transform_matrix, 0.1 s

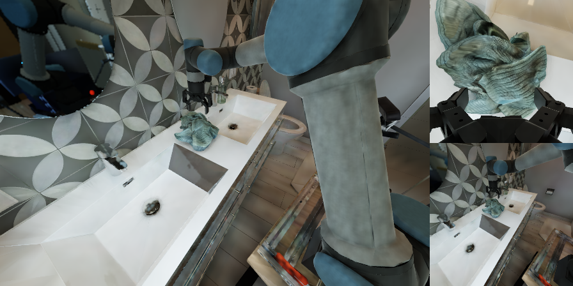R 730 -79 149, 1 0 -100, -91 -40 0, 85. Camera 200 367 527, 52 -56 -65, -73 -68 1
matrix: 0.404 -0.915 0.006 0.730 -0.915 -0.404 -0.001 -0.079 0.004 -0.005 -1.000 0.149; gripper: 0.085

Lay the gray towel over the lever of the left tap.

matrix: 0.410 -0.912 -0.005 0.729 -0.912 -0.410 0.000 -0.078 -0.002 0.005 -1.000 0.142
